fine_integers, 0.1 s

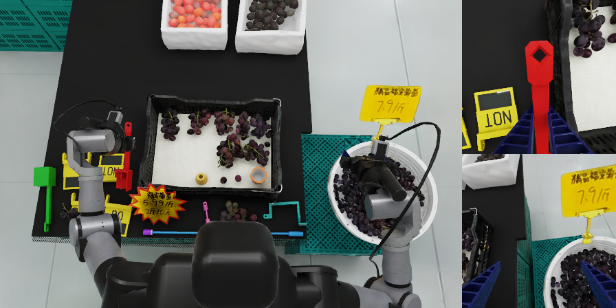R 424 -451 311, 77 -3 -64, -9 -99 -7, 103. L 490 365 165, 33 -12 -93, -10 -99 9, 19. Camera 79 -8 1394, 29 -1 -96, 1 -100 2
42355,-45136,31088,-28162,1722,-13272,10340,49049,36461,16454,29851,-1292,5227,1854

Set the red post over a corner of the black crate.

41810,-50792,33183,-28323,4497,-13127,10340,50983,36184,22473,30354,-617,7567,304
